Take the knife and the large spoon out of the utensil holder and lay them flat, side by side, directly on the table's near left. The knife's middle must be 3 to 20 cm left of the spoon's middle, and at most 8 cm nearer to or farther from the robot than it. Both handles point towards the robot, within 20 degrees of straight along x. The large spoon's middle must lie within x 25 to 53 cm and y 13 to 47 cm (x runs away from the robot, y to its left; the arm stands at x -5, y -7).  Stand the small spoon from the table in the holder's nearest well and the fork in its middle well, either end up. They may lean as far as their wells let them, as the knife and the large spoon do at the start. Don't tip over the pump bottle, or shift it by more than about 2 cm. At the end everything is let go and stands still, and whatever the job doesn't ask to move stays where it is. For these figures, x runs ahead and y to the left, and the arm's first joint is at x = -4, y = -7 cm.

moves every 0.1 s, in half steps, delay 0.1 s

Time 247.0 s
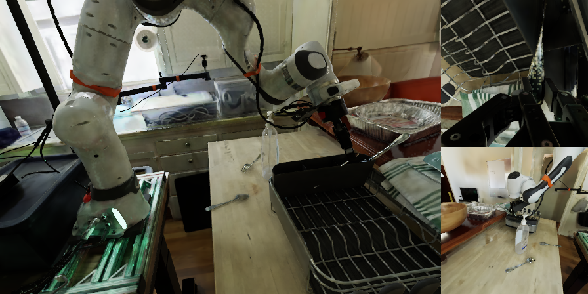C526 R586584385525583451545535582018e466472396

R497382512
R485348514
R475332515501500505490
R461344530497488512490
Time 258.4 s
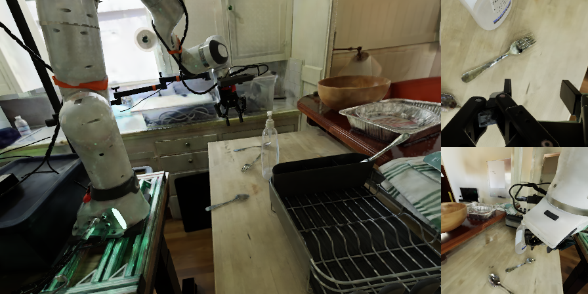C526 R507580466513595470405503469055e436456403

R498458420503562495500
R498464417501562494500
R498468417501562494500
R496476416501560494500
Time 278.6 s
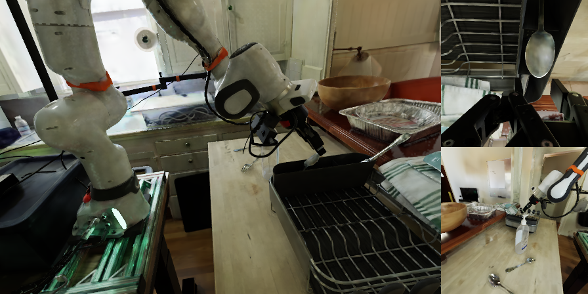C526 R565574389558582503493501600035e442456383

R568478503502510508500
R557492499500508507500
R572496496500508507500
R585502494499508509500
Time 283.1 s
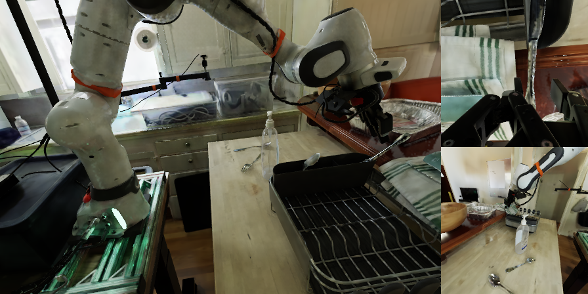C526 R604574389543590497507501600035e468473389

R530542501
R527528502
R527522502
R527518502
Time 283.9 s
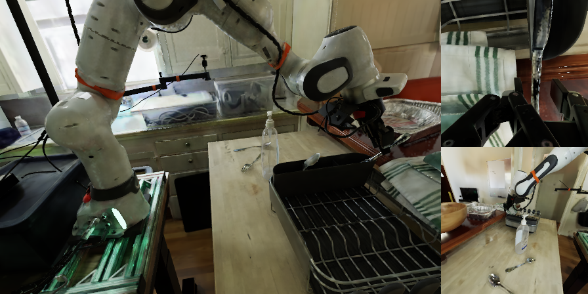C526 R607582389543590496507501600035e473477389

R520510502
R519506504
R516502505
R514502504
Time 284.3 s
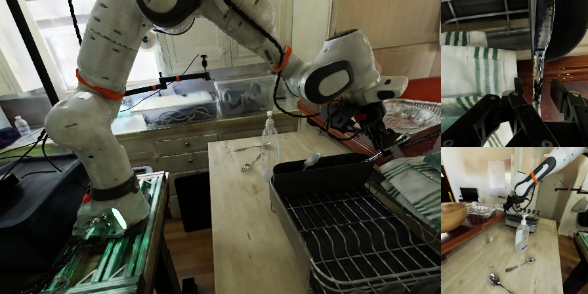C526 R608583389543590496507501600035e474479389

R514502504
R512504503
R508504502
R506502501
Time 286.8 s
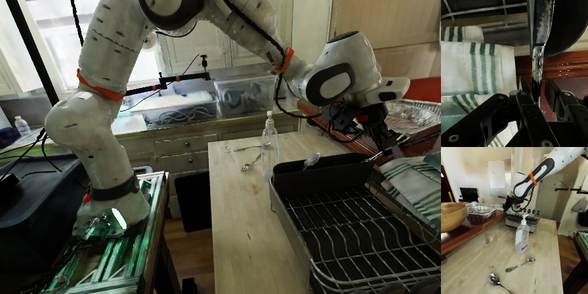C526 R610583389545589497507500600012e475480390

R498498499500500500488
R498498499499500502490
R498498499499500502490
R498498499499500502490
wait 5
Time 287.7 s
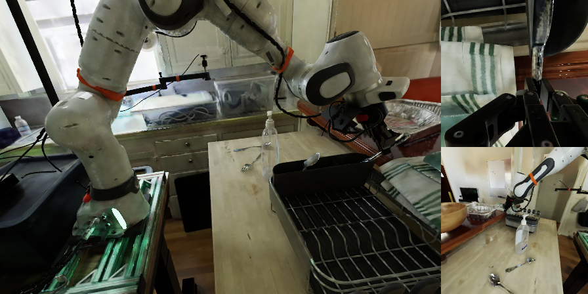C526 R610583389544590497507500600010e475480390

hold
hold
hold
hold
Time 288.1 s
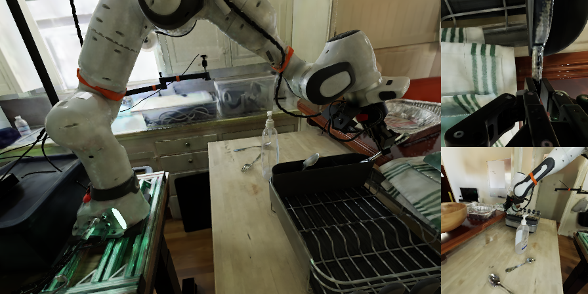C526 R610583389544590496508500600010e474480390

hold
R509492501
R517482499
R524474498
R532468498
R539460497
R546454497
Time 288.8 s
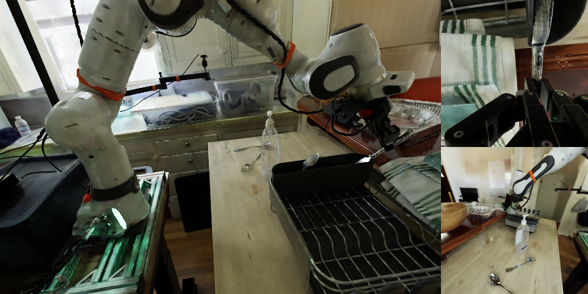C526 R612579389543590496508500600010e474479390

R532424500
R519400504
R498376511
R479358516499496497490
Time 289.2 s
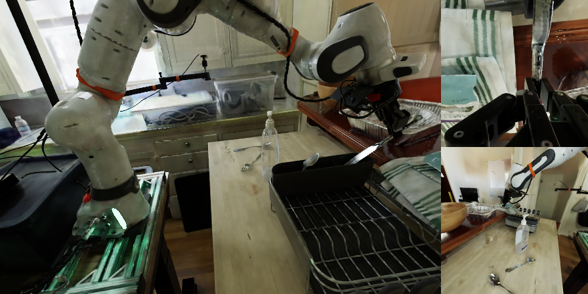C526 R615566390544590497508500600010e472477390

R461366535494482499490
R445382549487468499490
R436416562482460499490
R431444569481456500490
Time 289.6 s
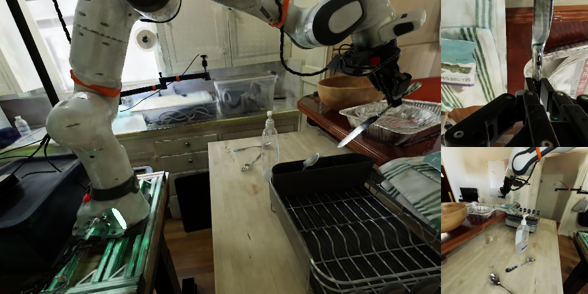C526 R610546396545589498496504600010e464470390

R443470557484464500490
R443480557484464500490
R442482559484462500490
R449486551487466499490
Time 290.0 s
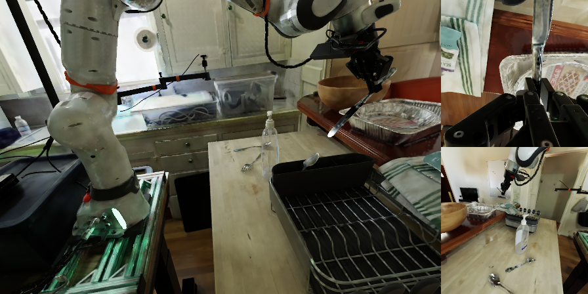C526 R602541405544590500477511597010e457464390

R445484558485464498490
R441484560483462497490
R448488553485466498490
R444492560485464498490
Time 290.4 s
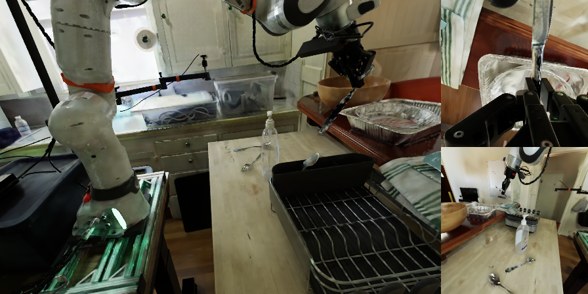C526 R594539414543590502460517590010e451461390

R442494563485460498490
R451496555486466496490
R448498560486464496490
R446500563484462495490
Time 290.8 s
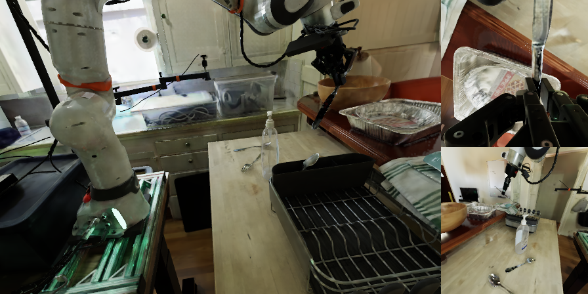C526 R587538423542591504445522581010e446458391

R453500556486466496490
R450502561484464495490
R448504564484460495490
R456504555487466495490
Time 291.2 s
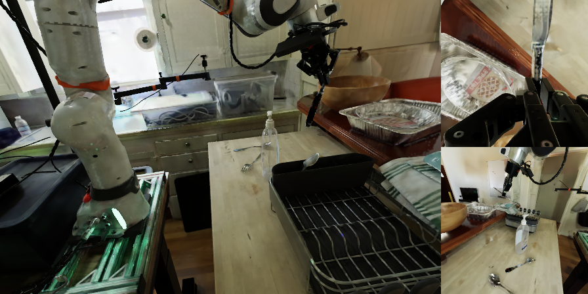C526 R579539432541591505431527567010e442456391

R453506560487464495490
R453508563485462494490
R460508555488466493490
R456510562488462493490
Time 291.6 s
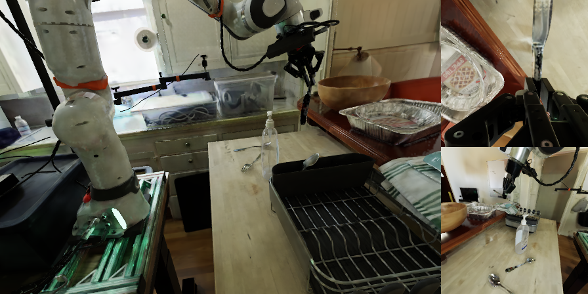C526 R571541441539592506420530552010e439455392

R456512567486460492490
R464510558488464493490
R462512564489464491490
R460514567488460493490
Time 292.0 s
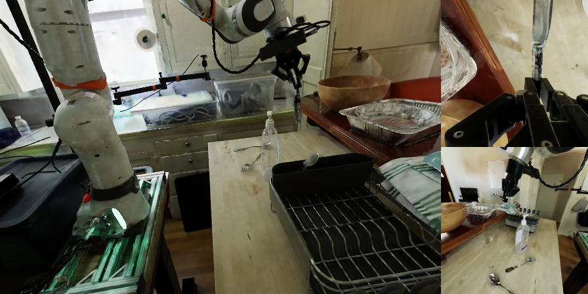C526 R563544450537593506412533535010e437455393

R467512560489464491490
R463516566489462491490
R459518569489460491490
R466516561492466490490
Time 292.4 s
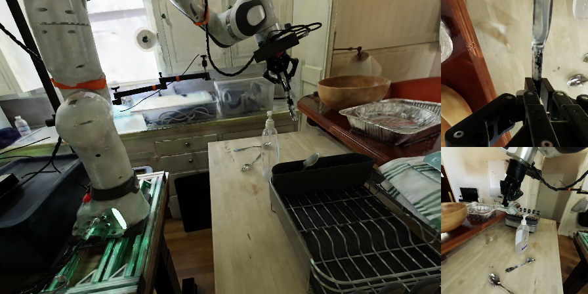C526 R556547458535593506407534516010e436455394

R466520566491464492490
R464522569489460491490
R471518562492464490490
R468524569491462492490
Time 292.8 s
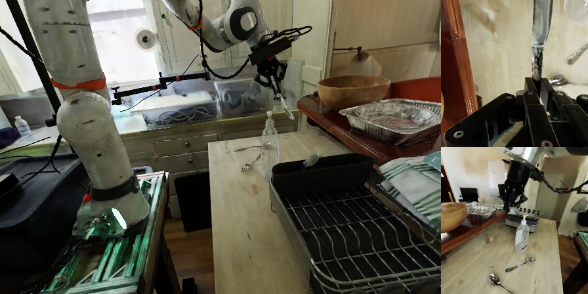C526 R548551467534594506406534497010e435455396

R466530573491460492490
R475528566492464493490
R473534573492462493490
R473540577492460493490
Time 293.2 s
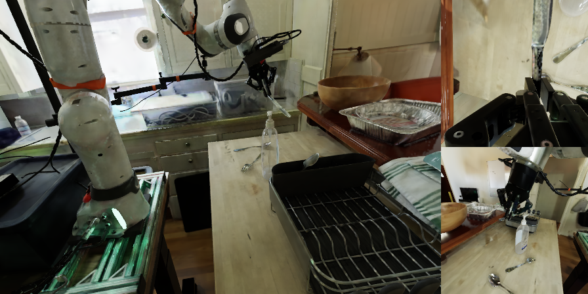C526 R541555474533594505408534479010e435455397

R479536571494464494490
R475542578494462494490
R474544580494460494490
R480540574496464495490
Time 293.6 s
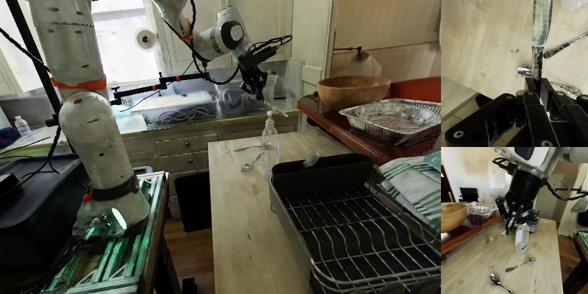C526 R534561481532595505414531460010e436456400

R476544579496462495490
R475548581493458496490
R483542576496464495490
R480548581496462495490
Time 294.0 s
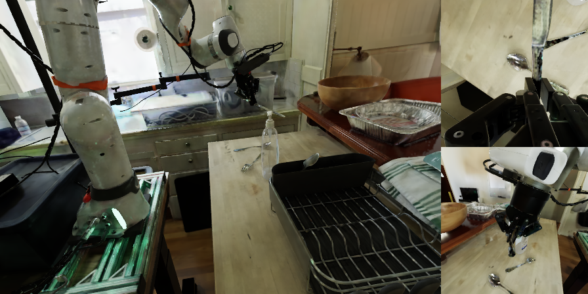C526 R528568488531595504422527443010e438457403

R481552587495460497490
R487546581498464496490
R483554583497462498490
R482560585495458497490
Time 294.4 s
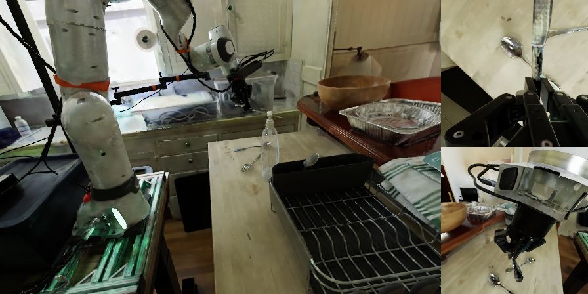C526 R522575495530595503433523429010e441460407

R486554578497464498490
R485562580497462498490
R484568581497460498490
R490560576498464499490
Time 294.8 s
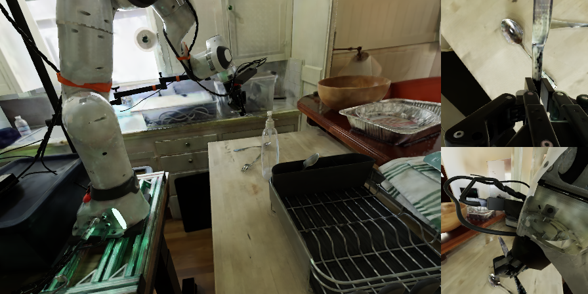C526 R518583501529596501448517416010e445463412

R487568576498462499490
R486574578497460501490
R491566571498464499490
R491576571497462501490
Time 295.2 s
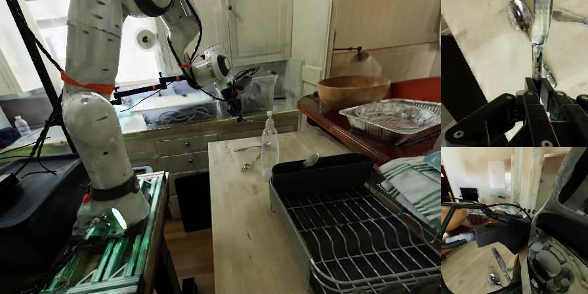C526 R514593505529596499463510408010e449468417

R492584569497460501490
R495574564499464502490
R496582562499462502490
R498588559497460501490
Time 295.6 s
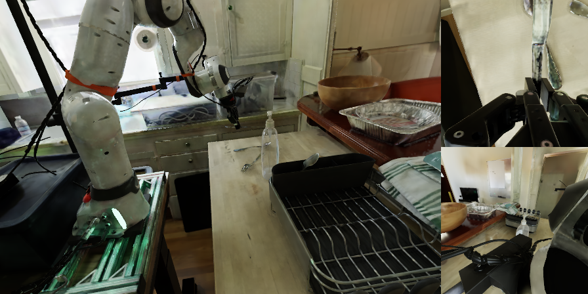C526 R511603509528596497480503402010e454474422

R500578556500464500490
R502576552502470501490
R504570549503474502490
R507562546504478500490
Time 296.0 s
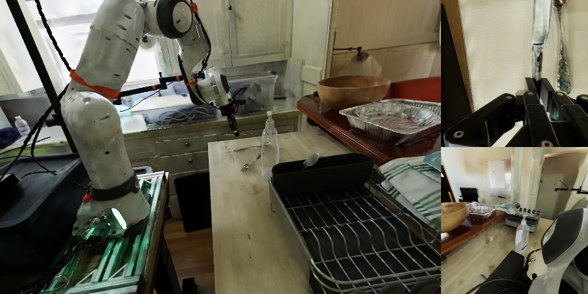C526 R510614511527596496496497400010e457480426

R507554544506482501490
R508540542509486501490
R506534541510490499490
R507530539510494499490
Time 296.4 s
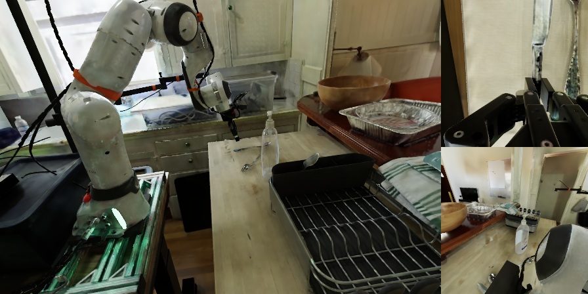C526 R510620511527596496502495400010e460484428

R505528538512496500490
R505530538512498500490
R506528536512498500490
R506528536512498500490
